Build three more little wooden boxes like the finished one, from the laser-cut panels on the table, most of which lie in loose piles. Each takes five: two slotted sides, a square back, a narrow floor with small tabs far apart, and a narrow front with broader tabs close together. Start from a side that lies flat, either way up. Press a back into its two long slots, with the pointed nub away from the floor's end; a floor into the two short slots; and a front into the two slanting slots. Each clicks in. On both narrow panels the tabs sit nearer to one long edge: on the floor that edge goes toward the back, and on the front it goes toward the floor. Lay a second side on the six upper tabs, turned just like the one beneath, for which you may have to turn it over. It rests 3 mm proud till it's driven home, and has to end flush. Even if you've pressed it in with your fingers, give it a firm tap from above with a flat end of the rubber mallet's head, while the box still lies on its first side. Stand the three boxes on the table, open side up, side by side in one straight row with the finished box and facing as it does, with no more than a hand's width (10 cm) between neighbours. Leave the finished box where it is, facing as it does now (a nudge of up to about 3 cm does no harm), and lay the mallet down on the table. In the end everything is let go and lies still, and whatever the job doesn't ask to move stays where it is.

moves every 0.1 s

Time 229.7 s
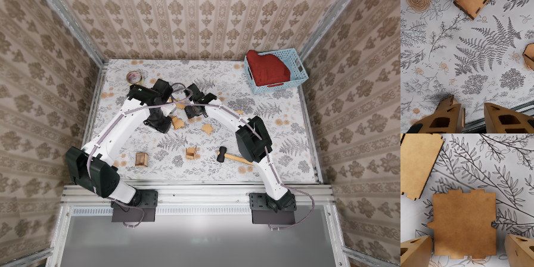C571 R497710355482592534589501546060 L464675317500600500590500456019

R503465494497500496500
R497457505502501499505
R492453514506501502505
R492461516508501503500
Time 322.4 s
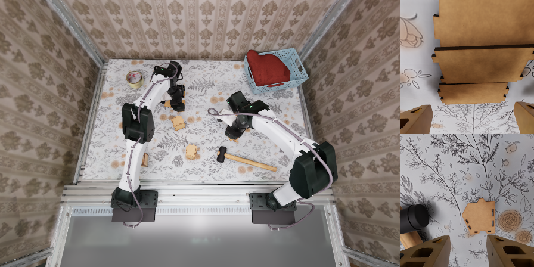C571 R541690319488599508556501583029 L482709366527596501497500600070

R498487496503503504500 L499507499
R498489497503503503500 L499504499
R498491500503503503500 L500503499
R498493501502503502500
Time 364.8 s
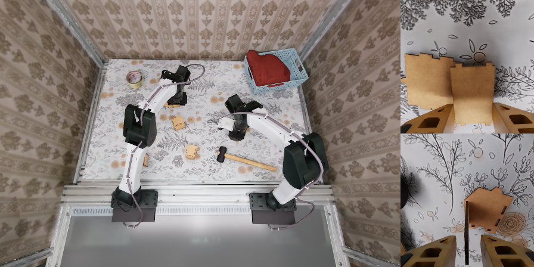C571 R546700318500600499532501595019 L473707365489598516599511503032

L499450495496501498490
L497454491495502499490
R500487500 L501465486493509497490
R500476499 L506477483492516495490
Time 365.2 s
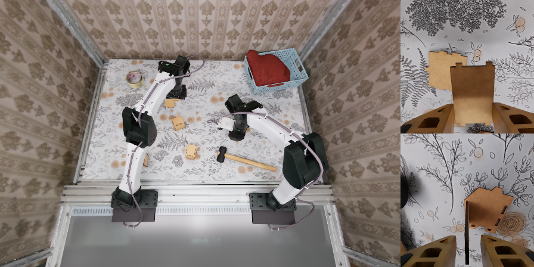C571 R546699318500600499532501595019 L473695367490598517599510502032

R500466499 L509486479490522493490
R501461498 L512485480491525491490
R499465496501497501500 L513484479492526490490
R496469495503493502500 L514483477493527489490
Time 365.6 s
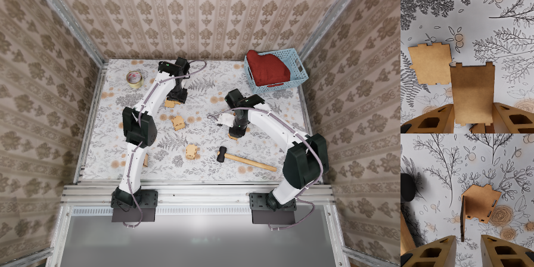C571 R545692319500600499532501595019 L476697361496600507597505478032

R491472494506488504500 L514479476494528488490
R486472495509484507500 L517471478497528487490
R482472496512481508509 L519465480499528485490
R480475497513479509509 L520464480500528484490
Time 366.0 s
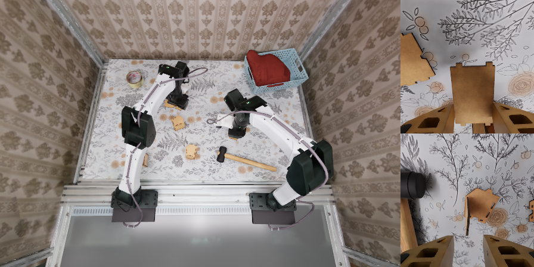C571 R542687318497600505520496598025 L478698355504600498590496456032

R478480497514478510505 L520467479500528483490
R476482499514477510500 L520469479501529483490
R475481499515477511500 L521469480502528482490
R472480499516477512500 L522468481503528481490
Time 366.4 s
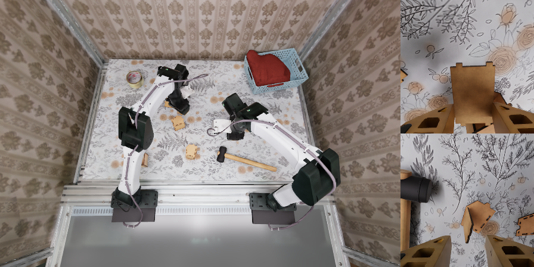C571 R538685316491599513501487599027 L481698348512599491575485436032

R472479498516477512500 L523467481504528480490
R472478498516477512500 L523467481504528479490
R472477498517477512500 L522467481505528479490
R472477497517476512500 L522468480505528479490
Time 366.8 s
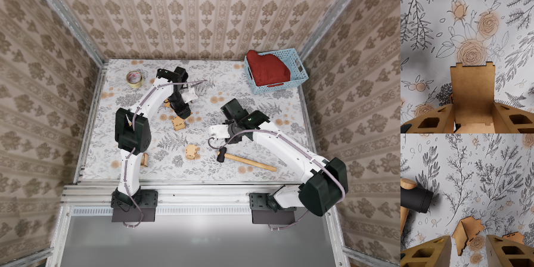C571 R532683314481596521483476595027 L485696342521597486555476420032

R471476496518476512500 L522468479505527478490
R471475497518476512500 L522469477505527478490
R471475496518477512500 L522468477505527477490
R471474496519477512500 L521468476506526476490
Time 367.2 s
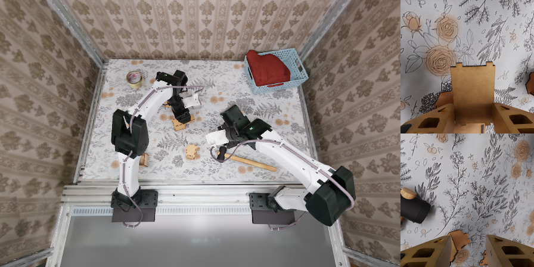C571 R527681312471592528466463587027 L488695335529593480531471410032

R471474495519477512500 L521467477506526476490
R471473494520477512500 L520466477507525475490
R472472494520478512500 L520466477508525475490
R472472493520478512500 L520467475508525474490
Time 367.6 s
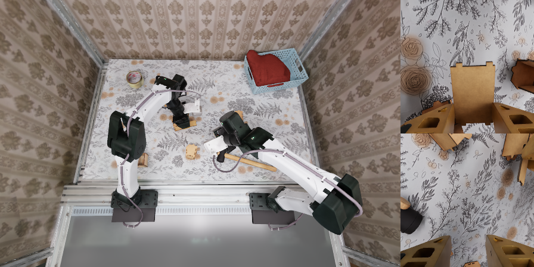C571 R522680309462587532454452575027 L490694329537589475509469405032

R473472494520479512500 L520465476509524473490
R473472494519480512500 L520465477509524473490
R474473495518482512500 L519464477510523472490
R475473495518483512500 L518464476510523472490
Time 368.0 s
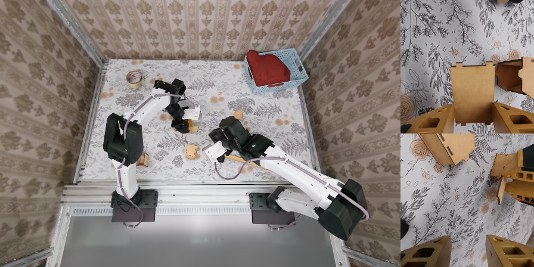C571 R517678306452580536445441558027 L493692321546583468481475405032

R476474495517484511500 L517465476510521473490
R478474496515486511500 L516465479510518474490
R480474498513488510500 L515467484508515477490
R481476499512490510500 L513467487507512479490
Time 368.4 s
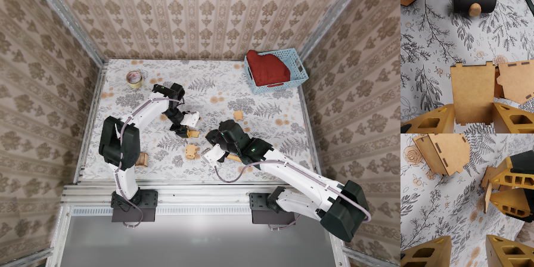C571 R513677305446576537441435548027 L495690316552578465462484409032

R482477498511490510500 L512469488507510480490
R482479497511491510500 L511469486506509481490
R485479498509492509500 L511469489505507484490
R485481499508493509500 L511469491505506484490
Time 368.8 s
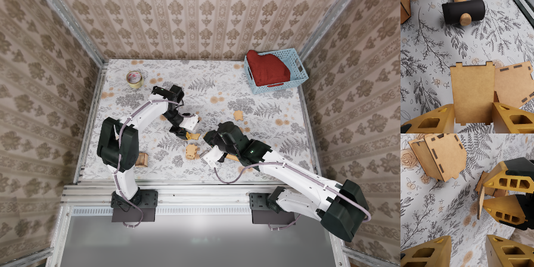C571 R511677305443573538440432542027 L496689313555575463455490412032

R485482500508494508500 L510470490504506485490
R485485500507494508500 L509471490504505486490
R487486499506495507500 L508471492503504487490
R489486500505495506500 L508471494503502488490
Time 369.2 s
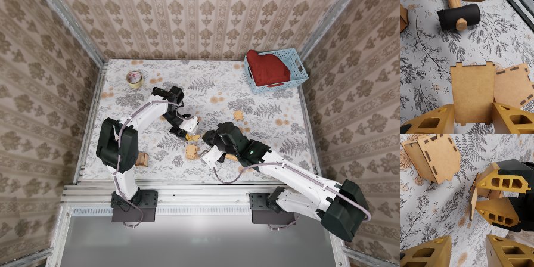C571 R510676305441571538441430540027 L496689312557573462451493413032

R490487499505495506500 L508472495502501489490
R490487499504496506500 L508472495502501490490
R490487499504496506500 L508472495502501490490
R490487499504496506500 L507475496501501491490
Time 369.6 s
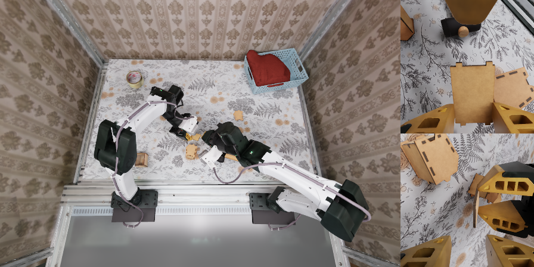C571 R509675305440570539441429538027 L497685312560571464450498414032

R492489499504496505500 L505483496500500493490
R495491499503497504500 L503492496498500497490
R497493499502498502500 L500497497
R499494499 L499499497
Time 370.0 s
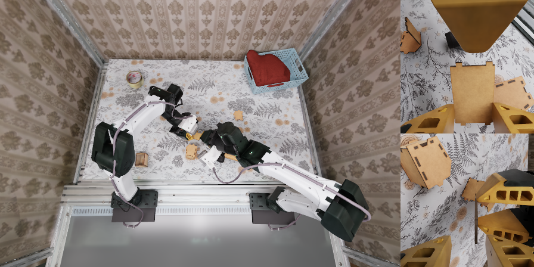C571 R507674305437568538442426535027 L498682311563568463450501414032

R500495500
R500495500
R500496501
R500498501
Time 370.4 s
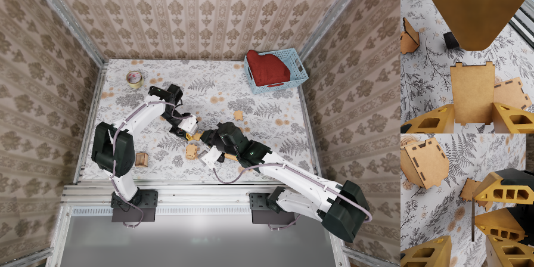C571 R507673305436567538443426534027 L498682311563568463450500414032

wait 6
R497500502
R494500504501501501500
R492502506
R490504507
R491506508
R491508508
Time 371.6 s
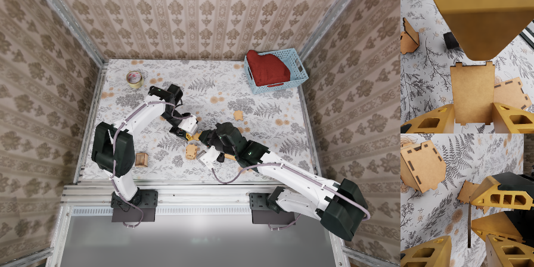C571 R505674305435566538443425533027 L498682311563568463450500414032

R491507508
R492505508
R493505508499502500500
R493505508
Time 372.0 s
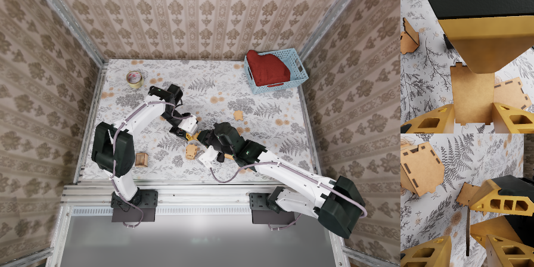C571 R504674305435566538443425533027 L498682311563568463450500414032

R494506508
R495507507
R496506506
R496505505
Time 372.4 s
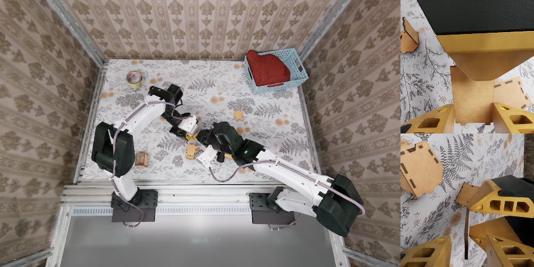C571 R503675306435566538443425533027 L498682311563568463449500414032

R497505505
R497505505
R498504504
R499502503
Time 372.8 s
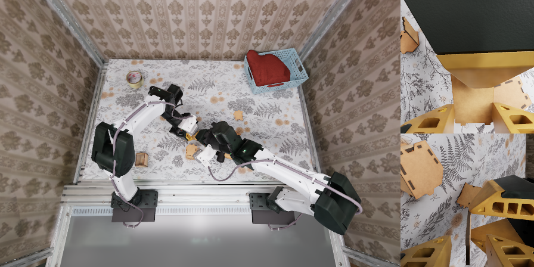C571 R502676307435566538443425534027 L498682311563568463449499414032

R499500503
hold
hold
hold
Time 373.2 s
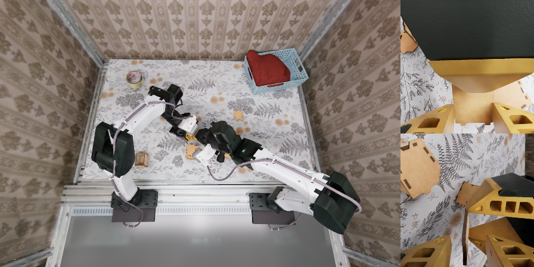C571 R502676307435566539444425534027 L498682311563568463449499414032

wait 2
R501501499
R502502498
R502502498
R502502498
R502502498500500499473
R502503498500500499473
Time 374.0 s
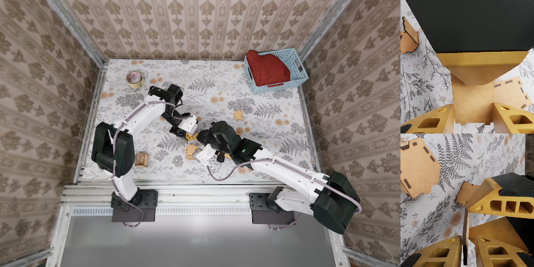C571 R502676307436566539443425535006 L498682311563568463449500414032

R502502499500500499491
hold
hold
hold
L500500500500500500516
